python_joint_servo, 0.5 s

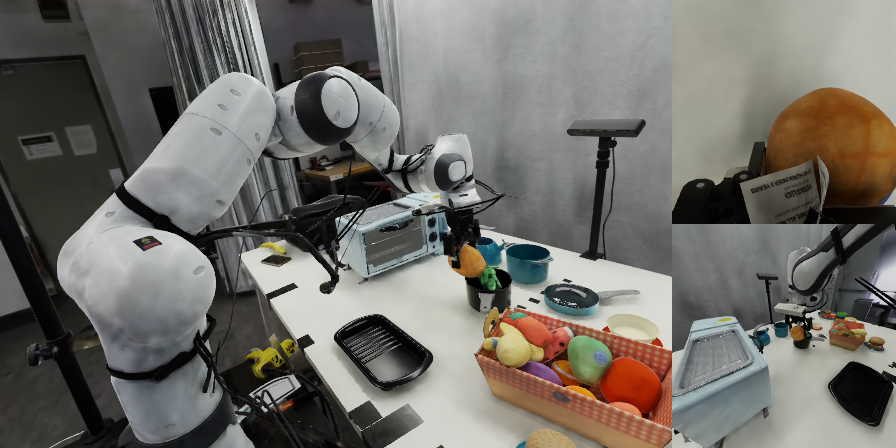R joints 21 51 -10 -77 5 126 90, 713 165 116, -1 -6 -100, 97 22 -2, 87. Camera 65 -426 554, 41 86 -31, 86 -48 -18
arm.servo_j([0.373, 0.890, -0.181, -1.337, 0.088, 2.208, 1.564])
arm.gripper.move(0.087)

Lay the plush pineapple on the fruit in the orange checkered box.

arm.servo_j([0.353, 0.876, -0.158, -1.367, 0.104, 2.247, 1.534])
